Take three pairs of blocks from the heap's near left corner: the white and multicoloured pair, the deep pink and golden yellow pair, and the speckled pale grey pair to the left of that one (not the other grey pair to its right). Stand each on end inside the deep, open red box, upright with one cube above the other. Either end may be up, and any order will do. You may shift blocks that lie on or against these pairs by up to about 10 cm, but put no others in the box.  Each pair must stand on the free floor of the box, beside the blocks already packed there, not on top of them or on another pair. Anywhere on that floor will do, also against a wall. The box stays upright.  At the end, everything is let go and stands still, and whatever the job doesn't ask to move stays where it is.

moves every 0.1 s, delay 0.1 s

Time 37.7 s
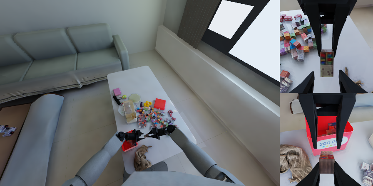C553 R516723301411544488487499599019e600649218 L507722301586549512513500401036e419644208 E500553

R496499499500500498490 L464494496499500504500
R492499497500499497490 L464495496499500504500
R489498496500498497490 L462495496499500504500
R492498498 L473498497499500503500
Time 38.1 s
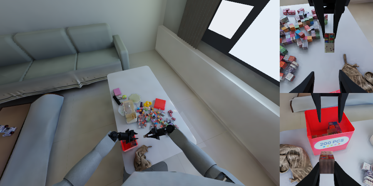C553 R514723300413547487485500599019e600649218 L491719300584553512514501401036e409639205 E500553

R487497497500498495490 L473499497499500504500
R482497495501497492490 L470498497499500504500
R475494494501496491504 L464497496499500504500
R482494498501498495500 L470500498500500504500
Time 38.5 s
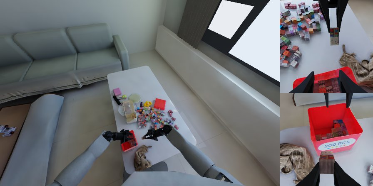C553 R508724297419556483482503598019e599649219 L481718299581557511514500401036e402635204 E500553

R482494499501497494490 L470499498500500504500
R479497495501496491490 L469497497499500504500
R474495495501496490504 L464496495499500504500
R480493498501498495500 L471499498499500504500
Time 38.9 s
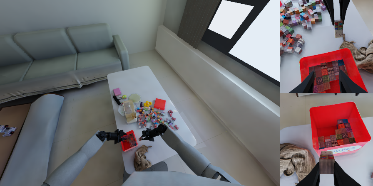C553 R502723295425564481479504598019e597650220 L471717298579560511514500401036e396631203 E500553

R479493498501497494490 L471498499500500504500
R479496495501496491490 L469497498500500504500
R475495495501496490504 L463497496499500505500
R479492498501497495500 L471499497499500504500
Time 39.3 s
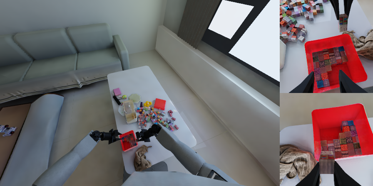C553 R493723292436573478475507596019e592650223 L457715297575565511514501401036e390625202 E500553

R478492498501497494490 L471498499500500504500
R478496496501496491490 L469497498499500504500
R475495496501496490504 L463498495499500504500
R479493498500497495500 L471498497499500503500
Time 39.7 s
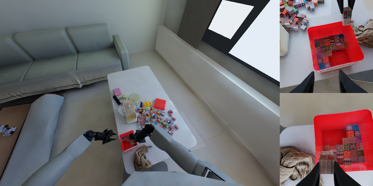C553 R486722290444579475471509595019e588651226 L447714297572568511514501401036e385621202 E500553

R478494498500497493490 L471498499499500504500
R476496495501496490490 L468498498499500504500
R475496496501496489504 L466498497499500504500
R469494495501496491500 L469498498500500504500
